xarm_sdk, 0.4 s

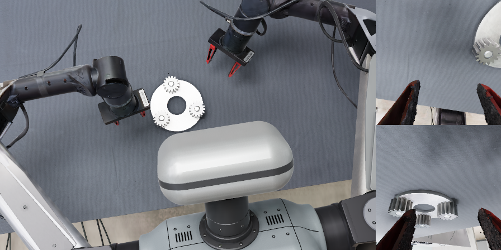R 414 -84 81, -35 37 -86, -72 -69 0, 55. L 314 155 125, -17 -3 -99, 18 -98 0, 55. Camera 78 59 1314, 16 -3 -99, -18 -98 0
right.set_servo_cartesian([414.5, -83.8, 81.0, -180.0, 30.4, -46.2])
right.set_gripper_position(491)
left.set_servo_cartesian([314.4, 154.8, 124.6, -179.9, 9.9, 10.7])
left.set_gripper_position(491)

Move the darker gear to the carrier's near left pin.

right.set_servo_cartesian([414.3, -83.7, 80.9, -180.0, 30.4, -46.2])
right.set_gripper_position(494)
left.set_servo_cartesian([312.5, 157.0, 125.2, -179.6, 10.3, 10.4])
